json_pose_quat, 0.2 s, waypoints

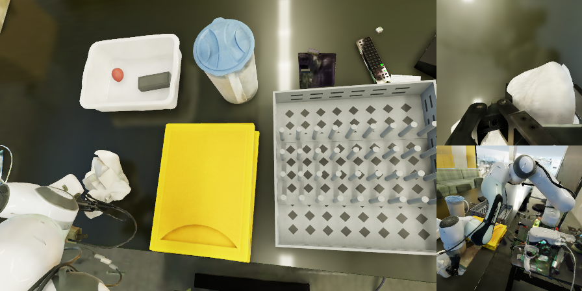R 466 433 52, 1 0 -100, 0 100 0, 66. Camera 453 -195 906, 25 24 -94, 6 -97 -24
{"arm": {"position": [0.466, 0.433, 0.052], "rotation": [0.003, -0.002, 1.000, 0.000], "gripper": 0.066}}

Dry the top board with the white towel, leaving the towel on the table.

{"arm": {"position": [0.470, 0.433, 0.053], "rotation": [0.003, 0.000, 1.000, -0.006], "gripper": 0.006}}
